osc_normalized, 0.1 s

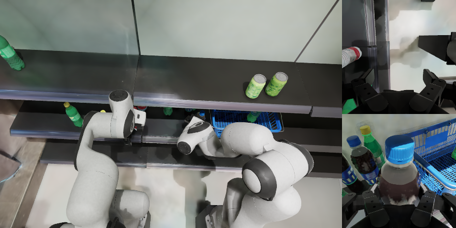R 501 -109 199, 79 -29 -54, -42 -90 -12, 62. L 324 251 303, -1 0 -100, -100 -1 1, 85. Camera -137 47 1250, 54 1 -84, 5 -100 2

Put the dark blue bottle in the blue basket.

[0.000, 0.002, 0.002, 0.000, 0.000, 0.000, 0.48, 0.000, 0.000, 0.000, 0.000, 0.000, 0.000, -1.00]
